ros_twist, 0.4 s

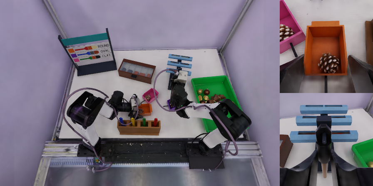R 380 -175 182, 97 -22 -3, -22 -98 1, 22. L 239 44 30, 10 -93 -35, -99 -10 0, 81. Camera -157 29 973, 48 2 -88, 0 -100 -3

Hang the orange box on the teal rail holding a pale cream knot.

right_twist: {linear: {x: 0.000, y: 0.000, z: 0.000}, angular: {x: 0.01, y: 0.00, z: 0.00}}
right_gripper: {position: 0.000}
left_twist: {linear: {x: 0.000, y: -0.001, z: 0.000}, angular: {x: 0.00, y: 0.00, z: 0.00}}
left_gripper: {position: 0.082}
